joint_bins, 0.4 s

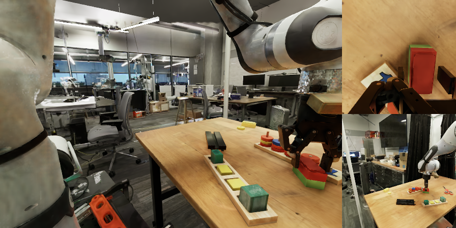R joints -12 17 -17 -121 8 137 -67, 504 -283 38, 1 -1 -100, -52 86 -1, 49. Camera 63 -300 237, 63 75 -21, 76 -65 -3

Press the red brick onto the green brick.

129 111 127 136 119 104 134 154
